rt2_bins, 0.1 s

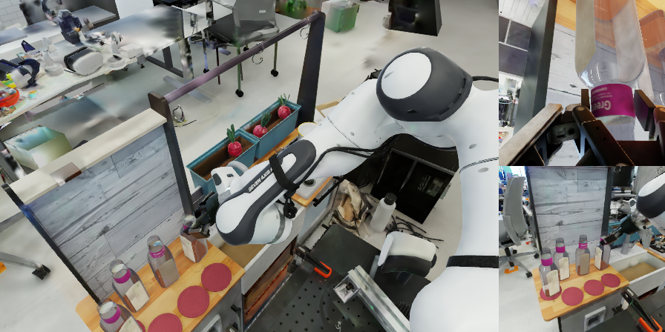R 629 19 159, 58 39 -72, -55 83 1, 48. Camera 153 295 919, 48 -52 -71, -74 -68 0

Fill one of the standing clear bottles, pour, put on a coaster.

0 128 128 129 128 127 128 235
